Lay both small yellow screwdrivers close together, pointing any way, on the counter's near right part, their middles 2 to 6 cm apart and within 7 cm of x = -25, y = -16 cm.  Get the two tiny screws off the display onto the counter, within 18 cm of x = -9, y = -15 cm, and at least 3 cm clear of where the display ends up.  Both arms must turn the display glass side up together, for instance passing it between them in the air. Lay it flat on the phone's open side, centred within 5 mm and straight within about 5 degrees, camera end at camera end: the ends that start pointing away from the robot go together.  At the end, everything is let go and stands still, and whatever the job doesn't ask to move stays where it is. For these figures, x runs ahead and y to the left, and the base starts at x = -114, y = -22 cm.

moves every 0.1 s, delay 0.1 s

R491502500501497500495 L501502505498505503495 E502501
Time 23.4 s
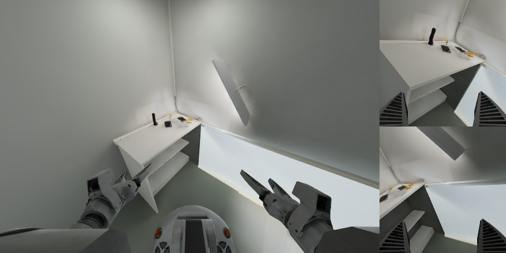C530 R568603323501536593595528488119e531540174 L439605338501537593594468512119e453560176 E500530

R482504501502493500495 L502504510496510505495
R471506502503489499488e534507488 L508503518494517507489e444544529
R466507502504488499490e542509487 L509504523493521509492e427552546
R462508502505486499487 L510503526493522511488
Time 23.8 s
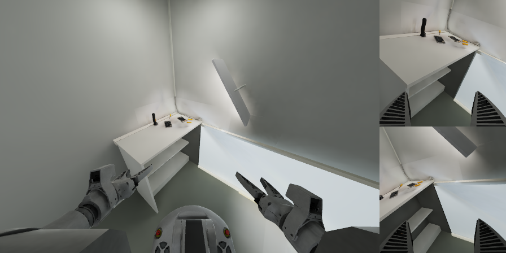C530 R560605323491534594596527499107e538542172 L438609341512545588597476498108e440570184 E500530

R462507502505486500491 L509503527493522511491
R463507502505486499487 L507503526493522511488
R464507502505486499491 L505503525493522512492
R463507503505487499487 L503504525492521512488e422473570
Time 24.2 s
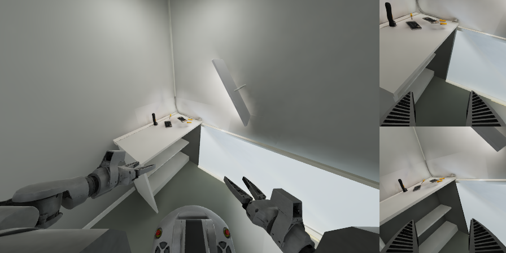C530 R543610324471528592594526522086e549550172 L442612351532560574594490467089e407580214 E500530

R463507503505487499491 L502505524492521512491e428455568
R462506503505486500487e521524508 L496506524493521514488
R462506503505486499491 L500504523493522512492
R461506502505486499487 L499503525493521512488
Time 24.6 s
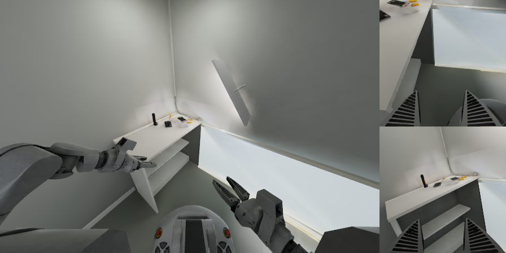C530 R531613324457523587589523538070e555558174 L445616358542572556582496443073e385565237 E500530

R462506502505486500491 L497502526493520513491e476419567
R463506503505486500487 L495498528494520513488e489420568
R463506503505486499491 L490493534495520513492
R467505503504488499490 L490485538498518511490e508472560
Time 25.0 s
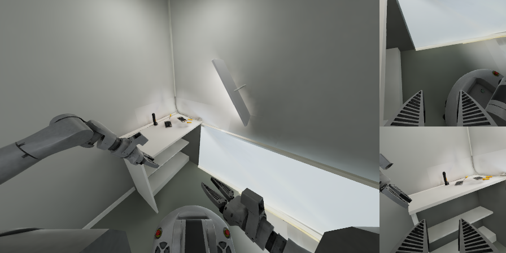C530 R516616325440519578580520556051e561568180 L447624362543585530562496422056e377540263 E500530

R472505502504490499494 L494483538498518510494e512486558
R479505501503493500494 L499481533500514507495e512490546
R485502501502495500500 L503478529501510504500e509490533
R492500501501497500500 L503484519502505501500
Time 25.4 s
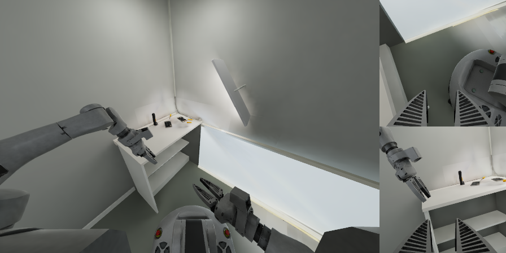C530 R507619326431516571573517566041e564575185 L445624369538591516545497411047e380535281 E500530

R497500500 L502489511
L500497503
L500498502
L500498502
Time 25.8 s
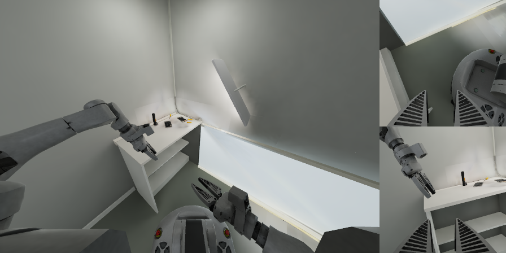C530 R506619326430516570572516568040e565576186 L446621373538591517543499410046e381533284 E500530

L500498502
L500499501
hold
B505500500
B510500499
B515500498
B518500498
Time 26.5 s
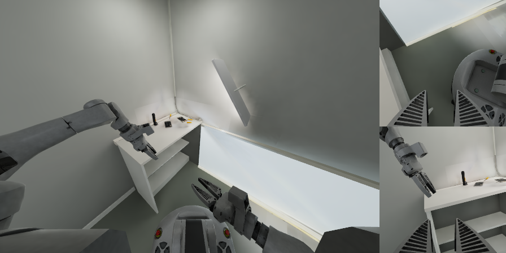C530 R506619326430516570572517568040e565576187 L446621373538591517543499410046e381533285 E500530

B520500498
B521500497
B521500497
B522500497
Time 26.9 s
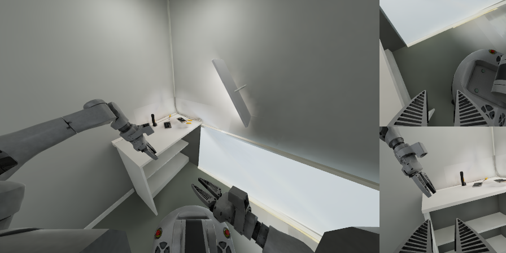C530 R508622323430516569571517568040e568580185 L448625370538591517543499410046e384537281 E500530

B522500497
B522500497
B521500497
B521500497
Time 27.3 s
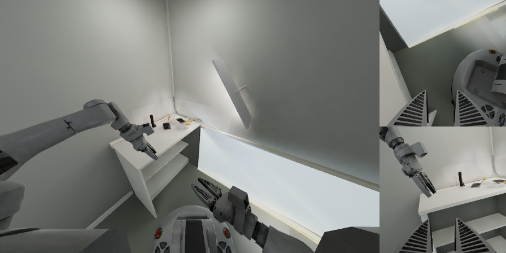C531 R510621325430516569571517568040e571578187 L450623372538591517544499410046e386535283 E500530

B521500497
B521500497
B522499498
B522499498
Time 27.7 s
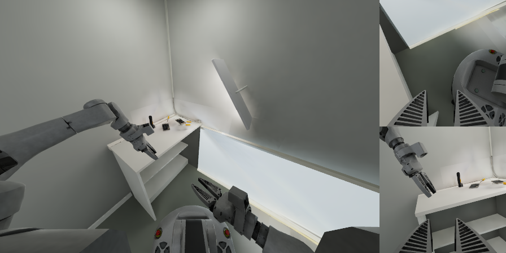C530 R508621323429516569571517569040e569579184 L448624370538591518544499410046e384536280 E500530

B522499497
B522499497
B521499497
B521499497
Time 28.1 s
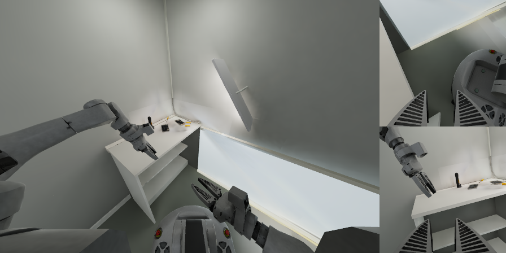C529 R510618325430516569571517568040e571576186 L450621372538591517544499410046e386533283 E500530

B521499497
B521499497
B522499497
B522498497
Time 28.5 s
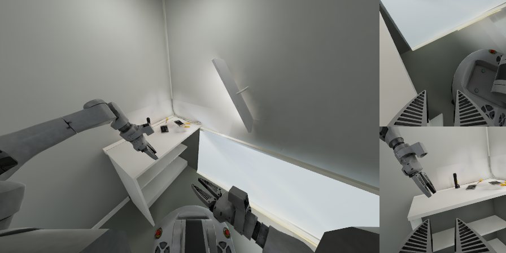C531 R509624319430516570571517568040e568581180 L449626367538591517543499410046e384538278 E500530

B522498497
B522498497
B521499497
B521499498
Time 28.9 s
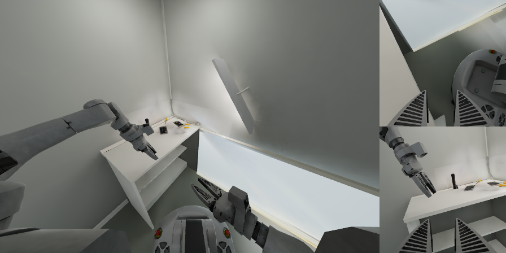C530 R512623327430516570572517568040e571580188 L452625375538591517542499409046e387538287 E500530

B521499497
B521499497
B522498497
B522498497
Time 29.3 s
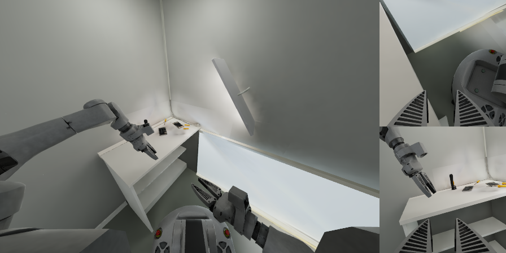C530 R508622323430516569571517568040e569579184 L448625370538591517543499410046e384537281 E500530

B522498497
B522498497
B521499498
B521499497
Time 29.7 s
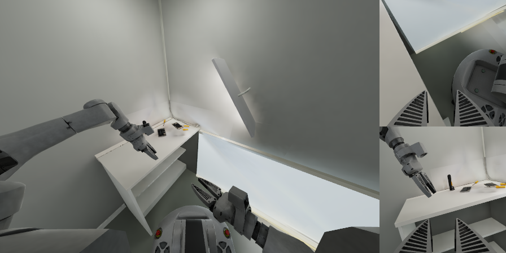C530 R508621325429516569571517569040e570579186 L448624372538591518544499410046e384536282 E500530

B521499497
B521499497
B522499497
B522498497
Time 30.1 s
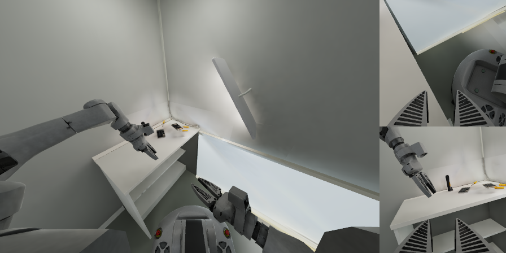C530 R511621323429516569571517569040e572578185 L451623370538591518544499410046e387535281 E500530

B522498497
B522498497
B521499498
B521499498
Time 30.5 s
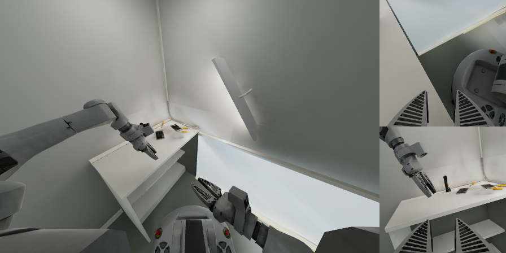C530 R509621322429516569570517569040e571579183 L449624368538591518544499410046e386536279 E500530

B521499497
B521499497
B522498497
B522498497
